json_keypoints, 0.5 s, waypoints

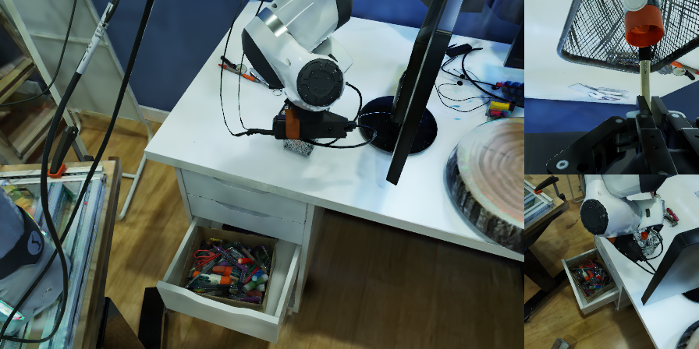R 502 398 153, 5 78 -62, -100 8 1, 10. Camera 362 -338 748, 5 63 -78, 100 -9 0
{"arm": {"points": [495.8, 304.4, 227.2, 517.0, 397.2, 152.7, 487.5, 399.5, 153.0]}}

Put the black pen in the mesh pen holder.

{"arm": {"points": [496.3, 297.0, 210.0, 515.4, 390.3, 136.3, 495.5, 392.2, 136.2]}}
